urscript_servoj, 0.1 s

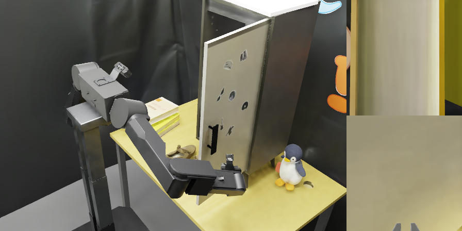R joints 29 80 -10 -73 -24 67 -53, 292 -474 361, 49 85 -20, 86 -50 0, 7. L joints -6 -30 -2 56 -53 32 36, 385 406 122, 94 -32 -4, -5 -1 -100, 44. Camera -552 -1254 1394, 49 66 -56, 80 -59 0
servoj([0.5011, 1.3942, -0.1740, -1.2748, -0.4212, 1.1727, -0.9207]) # right
rq_move(238) # right
servoj([-0.1059, -0.5189, -0.0382, 0.9851, -0.9255, 0.5666, 0.6340]) # left
rq_move(143) # left

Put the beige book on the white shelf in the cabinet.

rq_move(241) # right
servoj([-0.0987, -0.5329, -0.0175, 1.0159, -0.9135, 0.5845, 0.6328]) # left
rq_move(255) # left
